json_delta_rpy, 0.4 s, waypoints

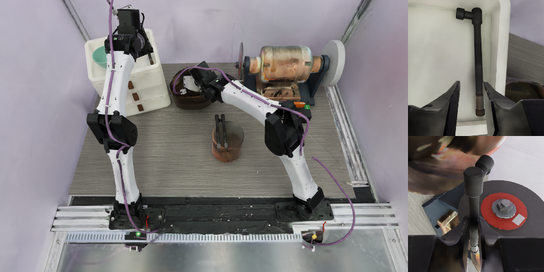R 498 -36 162, 77 -8 -63, 63 -5 78, 11. L 565 257 289, 81 12 -57, 25 -95 16, 26. Camera -175 30 909, 49 2 -87, -4 -100 -4

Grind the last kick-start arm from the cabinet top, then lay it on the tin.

{"right": {"position": {"x": 1.0, "y": 0.0, "z": -2.9}, "rotation": {"roll": 0.2, "pitch": -0.2, "yaw": -0.1}, "grip": 0.00}, "left": {"position": {"x": 15.5, "y": -3.0, "z": -10.2}, "rotation": {"roll": -5.3, "pitch": -0.3, "yaw": -1.7}}}
